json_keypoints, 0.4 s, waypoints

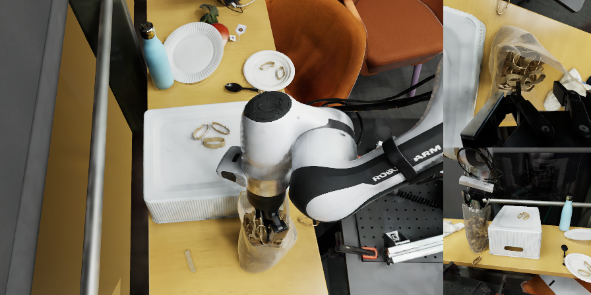R 564 136 216, -9 27 -96, -39 87 29, 56. Camera 640 332 985, 4 -44 -90, -100 -6 -1
{"arm": {"points": [574.7, 103.7, 331.2, 578.4, 103.3, 205.4, 548.7, 169.6, 227.2]}}

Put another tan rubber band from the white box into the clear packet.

{"arm": {"points": [615.3, 145.2, 421.1, 620.9, 107.8, 301.1, 609.4, 182.5, 301.1]}}
